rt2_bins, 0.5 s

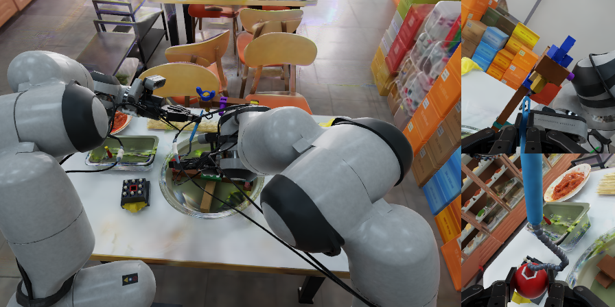R 464 225 161, 21 90 -39, 65 -43 -63, 40. L 547 156 290, -12 -98 -16, -85 2 53, 10. Camera -120 -2 952, 63 5 -78, 8 -100 0

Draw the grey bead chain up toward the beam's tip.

0 128 128 128 128 128 128 252 128 124 123 129 129 127 255
